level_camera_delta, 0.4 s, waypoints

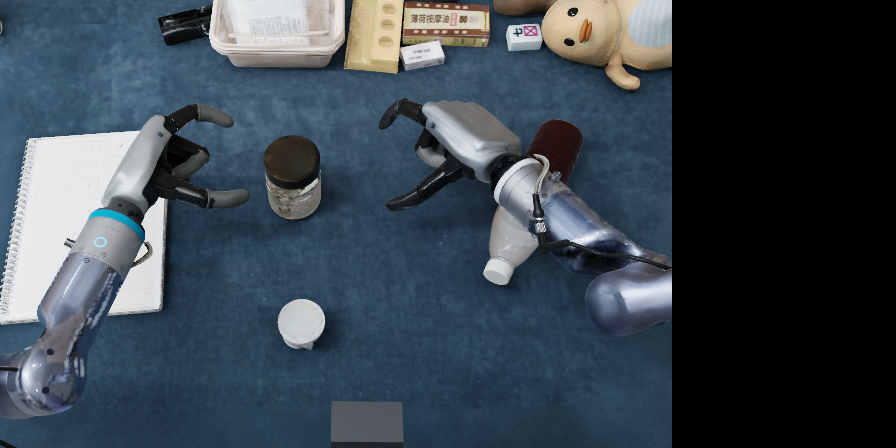R 70 646 442, -80 59 1, -2 -4 100, 98, tips 19 61 142, 25 144 151, -9 77 98, -18 85 79, -40 99 86. L -125 605 423, 93 28 25, -26 -1 97, 89, tips -18 70 129, -9 148 142, 9 86 83, 29 82 79, 45 94 67. Camera 716, -1 87 49, 100 1 0

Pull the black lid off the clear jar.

R464510510496494503500 L509502503500501498498
